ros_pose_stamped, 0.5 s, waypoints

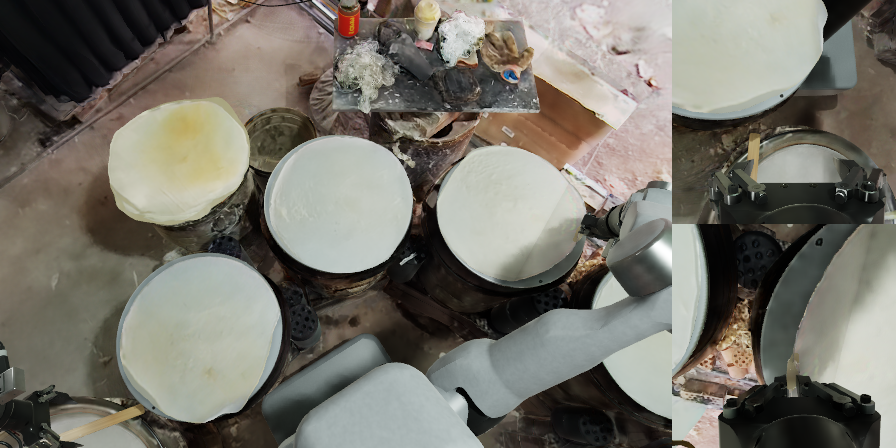R 104 -737 859, 13 -20 -97, 85 53 0, 10. L 329 450 939, -30 -15 -94, -95 5 29, 88. Camera 127 -31 1899, 29 -18 -94, -52 -85 0
right_pose: {position: {x: 0.1035, y: -0.7372, z: 0.8592}, orientation: {x: 0.480, y: 0.869, z: -0.058, w: 0.106}}
right_gripper: {position: 0.0096}
left_pose: {position: {x: 0.3292, y: 0.4503, z: 0.9393}, orientation: {x: 0.687, y: -0.707, z: -0.052, w: 0.160}}
left_gripper: {position: 0.0876}

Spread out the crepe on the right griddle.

right_pose: {position: {x: 0.0938, y: -0.7445, z: 0.8152}, orientation: {x: 0.481, y: 0.869, z: -0.058, w: 0.104}}
right_gripper: {position: 0.0000}
left_pose: {position: {x: 0.3292, y: 0.4502, z: 0.9393}, orientation: {x: 0.687, y: -0.707, z: -0.052, w: 0.160}}
left_gripper: {position: 0.0875}
